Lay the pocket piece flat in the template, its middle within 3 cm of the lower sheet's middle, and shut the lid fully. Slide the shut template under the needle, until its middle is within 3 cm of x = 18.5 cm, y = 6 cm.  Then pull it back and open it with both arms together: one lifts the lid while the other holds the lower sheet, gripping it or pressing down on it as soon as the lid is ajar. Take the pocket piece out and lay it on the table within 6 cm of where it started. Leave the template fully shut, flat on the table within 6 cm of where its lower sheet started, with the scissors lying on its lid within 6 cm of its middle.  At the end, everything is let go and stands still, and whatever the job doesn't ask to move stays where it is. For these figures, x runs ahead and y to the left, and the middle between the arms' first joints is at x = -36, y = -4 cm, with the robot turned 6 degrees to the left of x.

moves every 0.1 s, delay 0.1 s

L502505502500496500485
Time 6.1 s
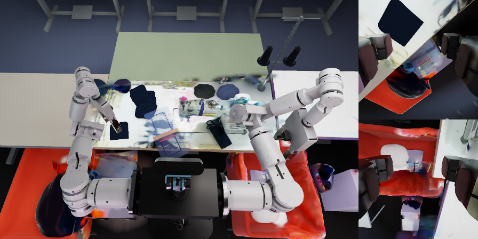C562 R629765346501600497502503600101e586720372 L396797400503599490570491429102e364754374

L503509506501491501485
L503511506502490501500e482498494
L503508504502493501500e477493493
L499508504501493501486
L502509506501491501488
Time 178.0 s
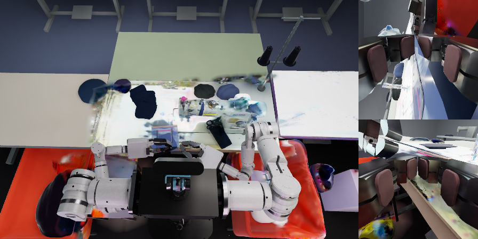C562 R501842382417513555555501583017e595759368 L485834378598515511490594467013e398818288

hold
hold
hold
R496500500
R493500500
R492500500 Le513499505
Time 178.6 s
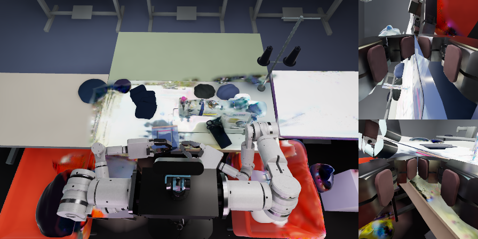C562 R500842383417513555556501583017e595759368 L485834378598515511490594467013e399818287

R494500500 Le514499505
R495499500 L500498503
R494499500
R494500500
R495500500
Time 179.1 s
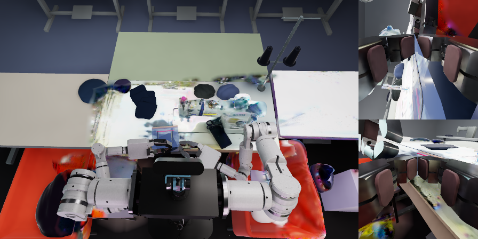C562 R497841383417513555556501583017e593759368 L486834377598514511490594466014e401818287

R496500500
R497500500
R497500500
R497499500
R497499500
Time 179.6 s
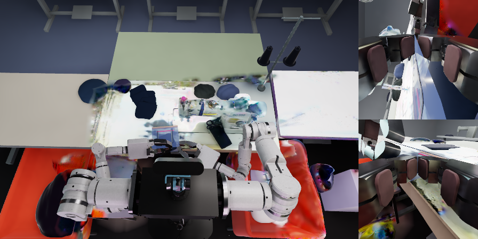C562 R496841383417513555556501583017e592759368 L486834377598514511490594467014e402818288

R497500500
R497500500
R497500500
R497499500
R498499500
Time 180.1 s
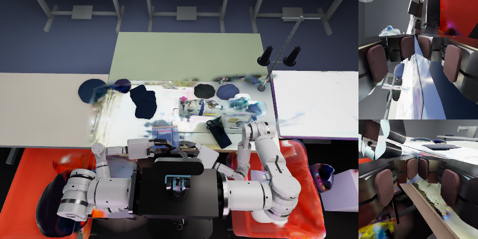C562 R494841383417513555556501583017e591759368 L486834377598514511490594467014e402818288

R498500500
R499497500
R500494500
R500496500
hold
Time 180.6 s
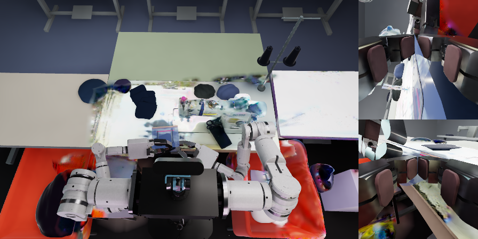C562 R494841383418513555556501583017e591758368 L486834378598514511490594467014e402818288

hold
hold
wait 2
L500500500500500500513
L500500499500500500513
L500500500500500500513
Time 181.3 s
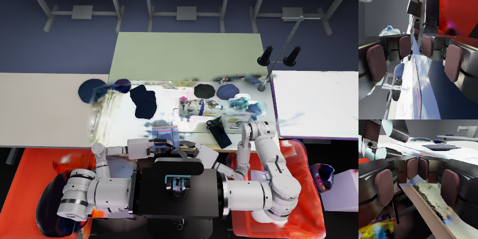C562 R494841383418513555556501583017e591758368 L486834378598514511490594466023e402818288

L500499500500500500514
L500499500500500500513
L500500500500500500516
L494499500500503501500
L488499500500505502505e481501519
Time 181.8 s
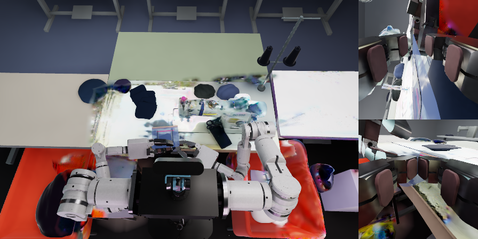C562 R494841383418513555556501583017e591758368 L485834377599515509489593466045e400818290

L486500501500506502500
L486500501500506502500
L486500501500507502500
L485500501500507502500
L485500502501507502500
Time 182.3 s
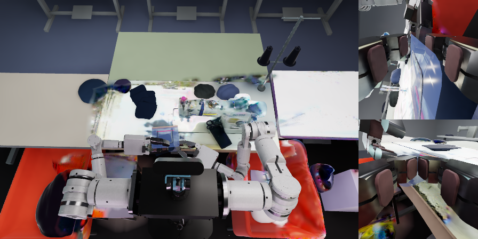C562 R494841383418513555556501583017e591758368 L477834378598518498482593468042e391817302

L486500502501507502505
L492500501500504501500
L492500501500504501500
L490500500500506502500
L490500501501506502500
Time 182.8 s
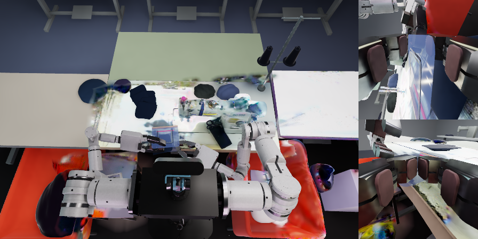C562 R494841383418513555556501583017e591758368 L472834377597521486476592470044e384815313

L491499502501505502500
L492500501500505502506
L493500501501505501500
L495500501501503501500
L495500501500502501500
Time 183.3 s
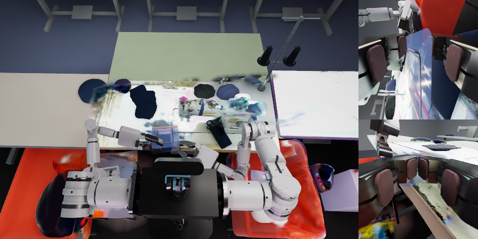C562 R494841383418513555556501583017e591758368 L468834379595523479472592474048e379811322

L495500500500503501500
L495499501500503501500
L495499501500503500500
L496500500500503500505
L496500500500502501500
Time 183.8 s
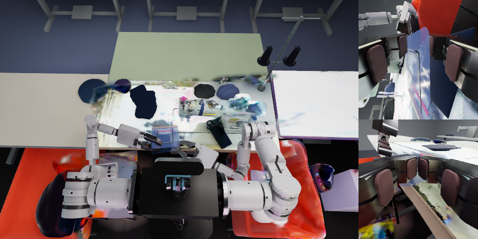C562 R494841383418513555556501583017e591758368 L466834379594524474470592475048e377809327

L497499501501502501500
L497500501
L497500500500502501500
L498500500
L498500501500501500506
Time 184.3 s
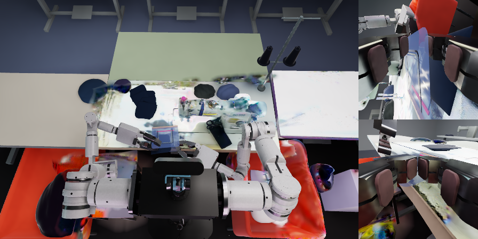C562 R494841383418513555556501583017e591758368 L464834379592525471468592477045e376807331

L497500500
L497499500500502501500
L498500500
L498500501
L497500500500502500500
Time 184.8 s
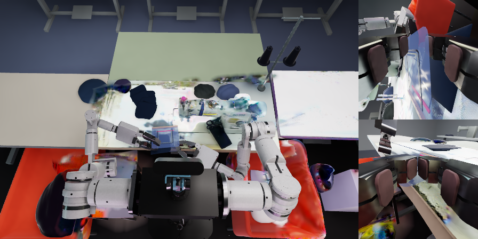C562 R494841383418513555556501583017e591758368 L463834379592526469467592478044e375806333

L497500500
L498500501
L499500500501501501487
L500500500500501500488
L500500500500500500490
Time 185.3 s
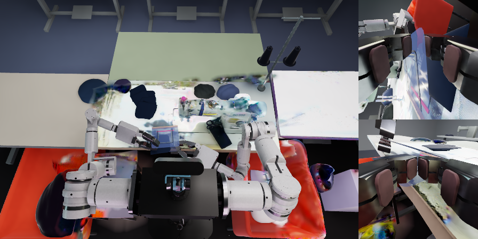C562 R494841383418513555556501583017e591758368 L462834379591526467466592479027e375805335

L500500500500500500495
hold
L500500500500500500493
L500500500500500500492
hold
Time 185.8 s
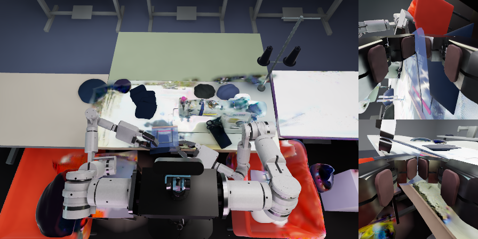C562 R494841383418513555556501583017e591758368 L462833379591526467466592479014e375805335

hold
hold
hold
hold
hold
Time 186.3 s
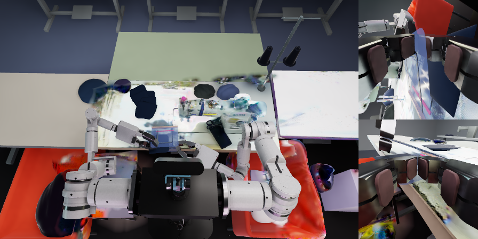C562 R494841383418513555556501583017e591758368 L462833379591526467466592479013e375805334

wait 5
R500503500501501499500 L501500499
R501506500 L502499498501499500500
R502504500 L504499496500496499500
R503501500 L507500493499494497500
R503500500 L509500491499492497500
R503500501 L510500491500491497500
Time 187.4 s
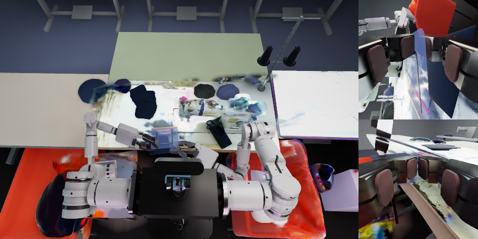C562 R494841383418513556556500583017e591759368 L464834376593524474469592476014e376809326

R503500501 L507501492500494498500
R503500500 L507500493499495498500
R502501500 L508500493499493497500
R502501500 L508500493500493497500
L505500494500496499500
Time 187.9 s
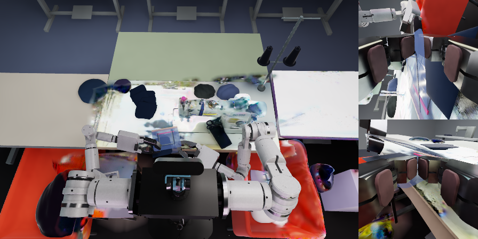C562 R495842383418514556557500582017e592759368 L468834372597520485477593472014e381815311

R502500500 L505500495500497499500
L506500496500495498500
R502500500 L506500495499495498500
L505500495500496498500
L505499496500497499500
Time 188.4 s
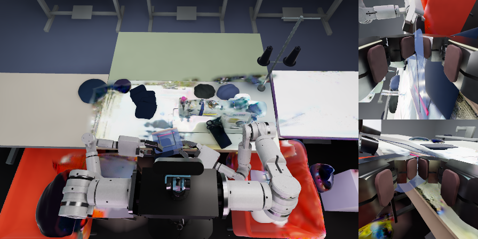C562 R496842383418514556557500582017e592759368 L471833370598516493482594470013e386817301

R501500500 L504500496500497499500
L504500497500497499500e515502489
L504500497500497499500e515501490
R501500500 L504499498500497498500
L503500498
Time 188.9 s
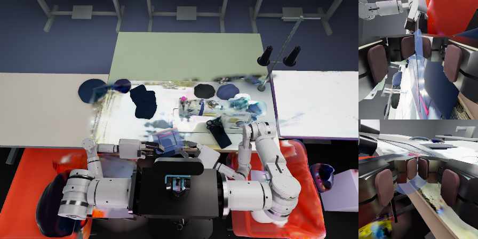C562 R496842383418514556557500582017e592759368 L473833369599514498486594469013e391818295

R501500499 L502499498500498499500
L502499498
L502500498500498500500
R501500500 L502500499
L502500498500499499500
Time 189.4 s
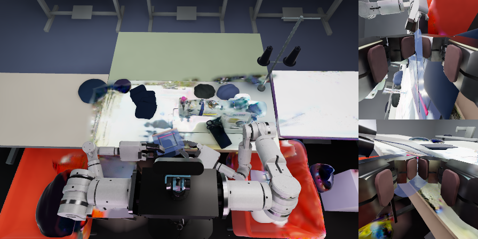C562 R497842383418513556557500582017e592759368 L474833368599514501487594468013e393818290

L502499499501498499500
L502499499
L502500498500498499500
L502500499
R501500500 L502500498e497500491
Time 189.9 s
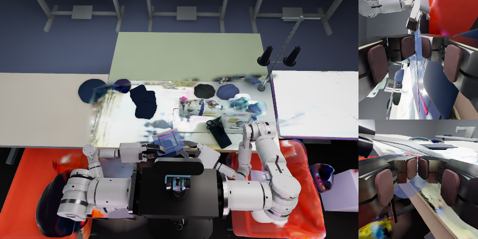C562 R497842383418513556557500582017e592759368 L475833367599512504490594468014e395818287

L502500498500498500500e497499489
R500500500 L502501497
R500500499 L502500498
R501500499
hold
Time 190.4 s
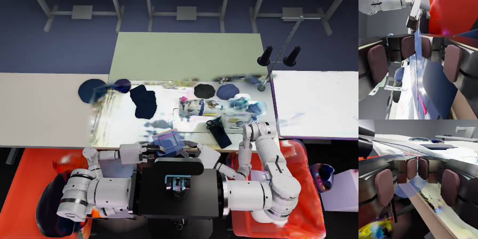C562 R497842383418513556557500582017e593759368 L475833367599512507491594468013e395818284

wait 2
R500500501 L500499501
R500501502 L500500502
R500501502 L500500503
R500500502 L500500503
R500500503 L500500502
R499501503 L500500502e494500497
R500501503 L500500502e494500498
R500500501
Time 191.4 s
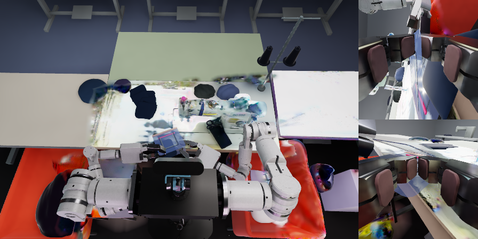C562 R497842384418513556557500582017e593759368 L475833369599512507491594468013e394818284

R500500501 L500500502
R500500502 L499500503
R500500502 L499500502
R500501503 L500500502
R499501503 L500499503
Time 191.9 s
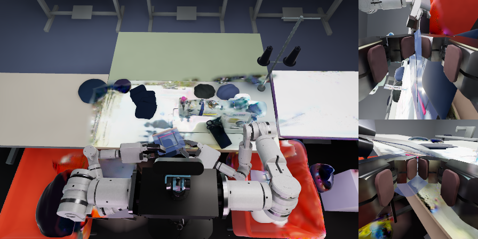C562 R497842385418513556557500582017e593758368 L475833369599512507491594467014e393818285

R500500503 L500500503
R500500502
R500501501
R500501500
R500502500
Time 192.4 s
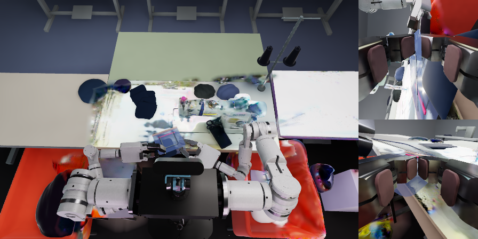C562 R497842386418513556556500583017e593758368 L475833370599512507491594467013e393818285

R500502500
R500502500
Le496500497
R500502500 Le496500496
R500502500
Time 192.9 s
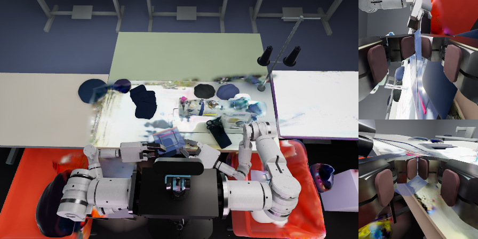C562 R497843386418513556556500583017e593759368 L475833370599512507491594468013e392818285

R500500500
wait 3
L501500499
L502500497
L503500497500499499500
L503500497
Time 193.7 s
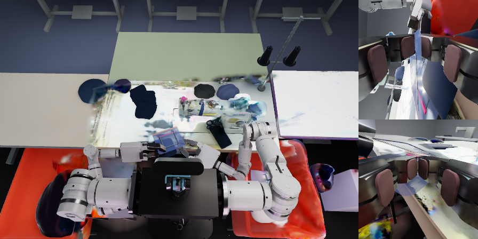C562 R497843386418513556556500583017e593759368 L476833370599512508491594468013e392818285

L502501497
L502500498
L502500498
L502500498500500499500
L502500498
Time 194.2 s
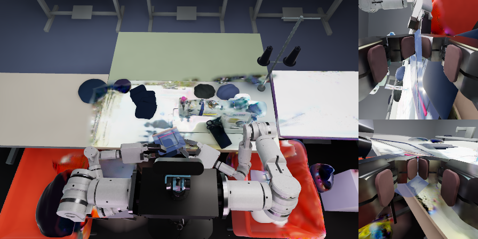C562 R497843386418513556556500583017e593759368 L477833369599511508492594468013e393818283

L502500498
L502500498
L502500498e495500497
L502499499e495500497
L501500498
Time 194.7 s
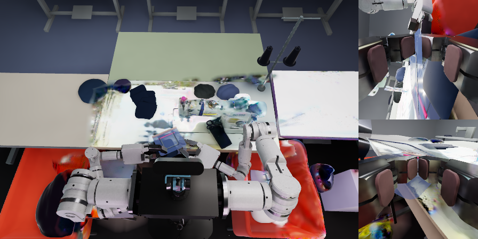C562 R497843386418513556556500583017e593759368 L478833368599510508493594468013e394817282

L501500498501500499500
L502500498
L502500498
L501500499
hold
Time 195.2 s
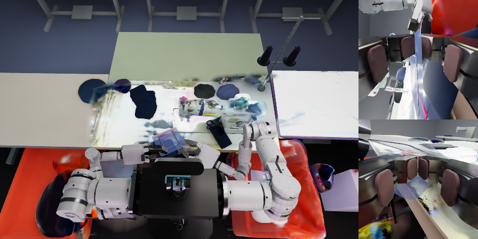C562 R497843385418513556556500583017e593759368 L478833367599510508493595469013e393817281

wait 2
L500500499
R500501500 L501500499
L502500499
L502499499
L502500498
L502500498
R500501500 L502499498
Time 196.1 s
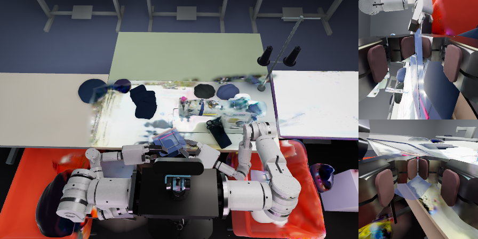C562 R497843385418513556556500583017e593759368 L479833367599510508493595469013e394817280

Le495500497
L501500499e493499496
L502500499e494499495
L502500498
L501499499
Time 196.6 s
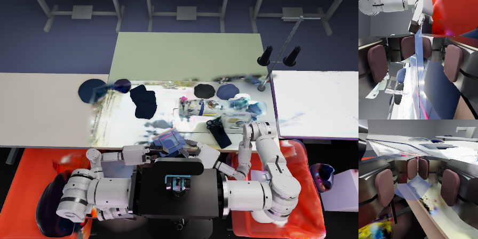C562 R497843385418513556556501583017e593759368 L480833366599509508494595468014e394817279

Le501500497
Le493500495
Le491500494
Le490500493
Le491500494
Le491500494
Le491500494
L498495501496499498513
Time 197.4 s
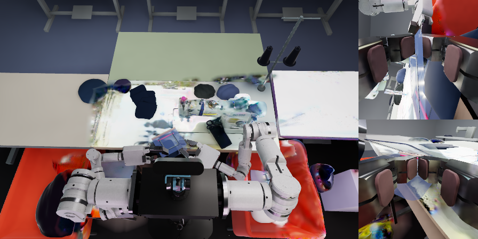C562 R497843385418513556556501583017e593759368 L480833365599509508494595468013e397817280

L496489502493499496513
L492491505492499497517
L490495508490499498518
L490497509489499498500
L493498506494499499500e489500503
